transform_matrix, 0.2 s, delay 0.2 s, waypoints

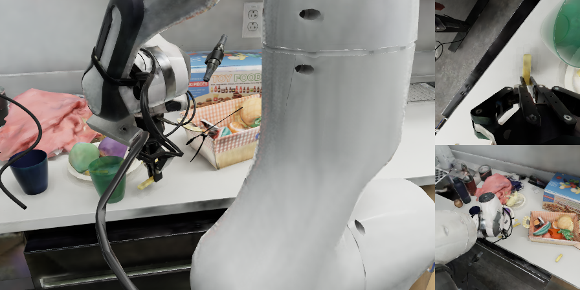R 489 182 235, 6 -6 -100, 72 69 0, 12. Camera -262 130 727, 86 -10 -49, -12 -99 0
matrix: -0.691 0.720 0.059 0.489 0.718 0.694 -0.059 0.182 -0.083 0.002 -0.997 0.235; gripper: 0.012

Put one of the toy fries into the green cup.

matrix: -0.692 0.719 0.056 0.486 0.716 0.695 -0.066 0.180 -0.086 -0.006 -0.996 0.241; gripper: 0.000
